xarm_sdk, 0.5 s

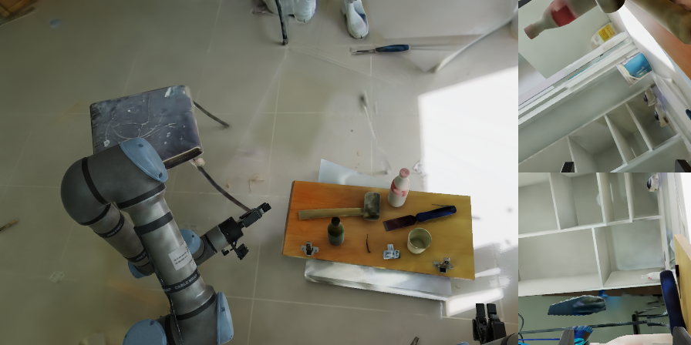R 340 -555 180, 97 19 18, 15 15 -98, 65. L 496 120 223, 74 -67 1, 35 37 -86, 66. Camera 36 -195 1439, 41 27 -87, 26 -95 -17
right.set_servo_cartesian([339.8, -555.1, 179.9, -79.8, 7.0, -77.8])
right.set_gripper_position(631)
left.set_servo_cartesian([495.6, 119.9, 222.7, -89.0, 30.9, -131.8])
left.set_gripper_position(638)

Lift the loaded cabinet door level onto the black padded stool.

right.set_servo_cartesian([378.3, -536.6, 112.9, -88.9, 0.5, -80.6])
right.set_gripper_position(637)
left.set_servo_cartesian([552.7, 115.9, 116.9, -89.9, 2.5, -121.2])
left.set_gripper_position(637)
